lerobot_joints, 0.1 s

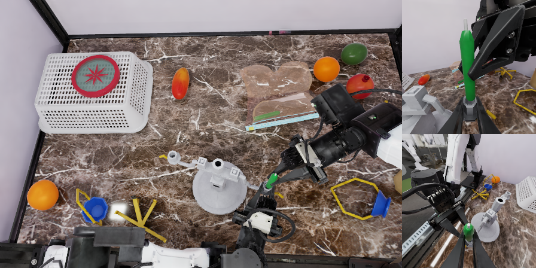R joints 36 91 70 -56 -66 -76, 177 -105 217, -41 82 -39, 89 45 1, 12. L joints -90 129 71 60 -71 5, 169 -94 158, 95 -30 0, -30 -95 -4, 21. Camera -6 -5 850, 41 8 -91, 4 -100 -7
{"right_j1.pos": 35.8, "right_j2.pos": 90.7, "right_j3.pos": 69.8, "right_j4.pos": -56.1, "right_j5.pos": -65.6, "right_j6.pos": -76.4, "right_grip.pos": 12, "left_j1.pos": -89.5, "left_j2.pos": 129.2, "left_j3.pos": 71.4, "left_j4.pos": 60.4, "left_j5.pos": -71.4, "left_j6.pos": 5.1, "left_grip.pos": 22}

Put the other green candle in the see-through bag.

{"right_j1.pos": 35.9, "right_j2.pos": 90.2, "right_j3.pos": 71.0, "right_j4.pos": -56.1, "right_j5.pos": -66.0, "right_j6.pos": -76.2, "right_grip.pos": 0, "left_j1.pos": -89.5, "left_j2.pos": 129.2, "left_j3.pos": 71.4, "left_j4.pos": 60.3, "left_j5.pos": -71.4, "left_j6.pos": 5.1, "left_grip.pos": 13}
